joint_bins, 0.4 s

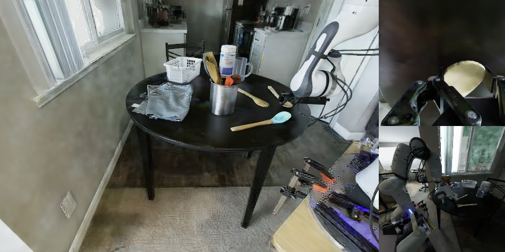R joints -32 32 0 -143 4 203 3, 460 -311 15, 37 -28 -89, 62 79 1, 58. Camera 79 650 462, 65 -51 -56, -61 -79 2

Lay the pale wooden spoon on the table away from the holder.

127 128 130 128 131 128 125 50
